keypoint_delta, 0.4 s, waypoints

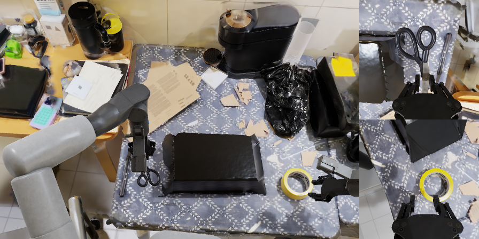R 466 1063 331, -45 86 22, 43 0 90, 39. L -102 1041 431, 0 98 -19, -100 0 -3, 20. Camera 1200, 2 87 48, 100 -2 0

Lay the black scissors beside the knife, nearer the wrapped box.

R500500500498500496502500504 L482541496514500503473500496
